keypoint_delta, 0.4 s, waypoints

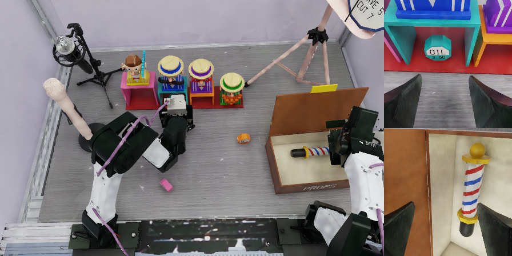R 398 848 425, 34 78 53, 12 52 -84, 77. L -88 907 580, -3 16 99, 100 1 3, 57. Camera 957, -3 87 49, 100 4 0

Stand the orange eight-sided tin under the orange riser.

R500500500499497504501502497 L649468429486490506478488493
